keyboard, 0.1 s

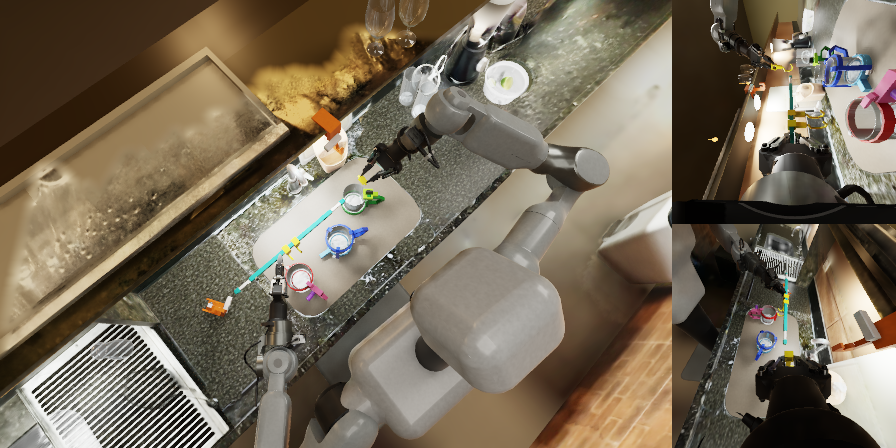R 80 984 430, -54 82 -19, -67 -29 68, 22. L -158 1061 219, -1 1 100, -1 100 -1, 12. Camera 1272, 0 96 29, 100 0 0

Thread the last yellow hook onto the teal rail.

R> a2 f6 s1 k2 x22 L> x12
